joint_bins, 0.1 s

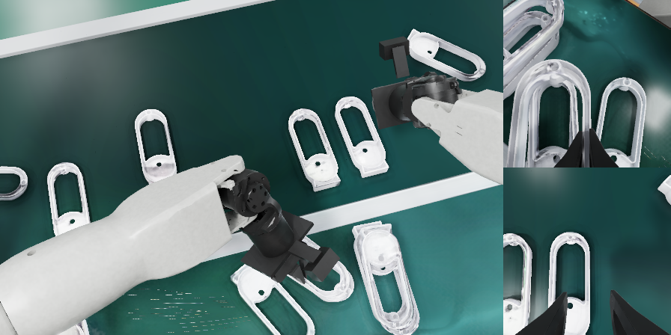R joints -42 -64 64 95 -98 -34 -35, 642 -372 117, 54 -1 -84, 1 -100 1, 35. L joints 58 23 -88 -93 5 11 72, 383 -137 107, -44 -34 -83, -60 80 0, 6. Camera 166 -3 1008, 42 -11 -90, -25 -97 0

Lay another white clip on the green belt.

128 128 128 128 128 128 128 102 127 128 130 128 127 128 129 0
